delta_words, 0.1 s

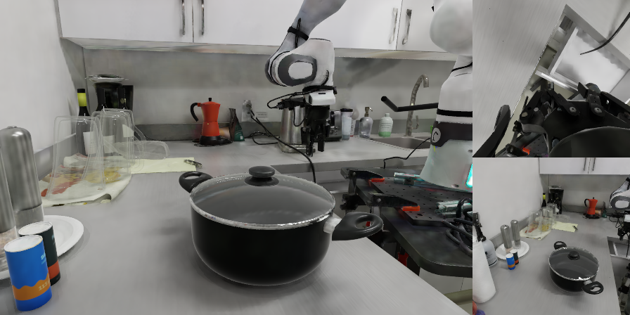R 261 193 892, 6 99 13, 74 -13 65, 62. Camera 282, 0 23 97, 100 0 0

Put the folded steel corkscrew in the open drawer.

R left 29 down 5 away 24 tipaway 2 ccw 5 tipleft 3 close 1
